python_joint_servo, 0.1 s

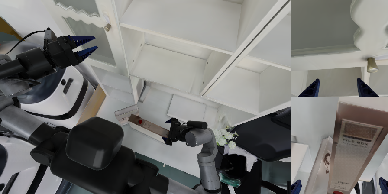R joints 2 -81 -24 -124 -112 83 25, 272 -258 280, 12 45 -89, -99 -6 -16, 93. L joints 28 119 101 -111 105 50 -27, 378 116 779, 84 -53 -9, 0 -16 99, 47. Camera 82 -196 1159, 38 14 -92, 34 -94 0
right.servo_j([0.027, -1.410, -0.412, -2.156, -1.947, 1.453, 0.437])
right.gripper.move(0.093)
left.servo_j([0.488, 2.070, 1.770, -1.941, 1.828, 0.879, -0.471])
left.gripper.move(0.047)

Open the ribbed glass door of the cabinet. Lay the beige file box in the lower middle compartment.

right.servo_j([0.022, -1.416, -0.339, -2.136, -1.976, 1.422, 0.544])
right.gripper.move(0.092)
left.servo_j([0.432, 2.142, 1.783, -1.916, 1.715, 0.898, -0.700])
